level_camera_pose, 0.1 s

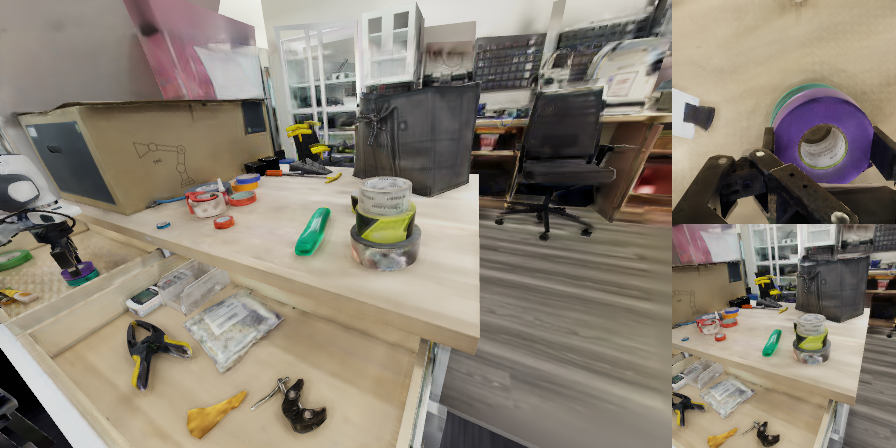R -821 398 599, 0 100 -1, -67 0 74, 69. Camera 281, -3 44 90, 100 7 0
R295599400500600499433500574069

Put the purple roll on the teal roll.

R295599400500600499433500574035
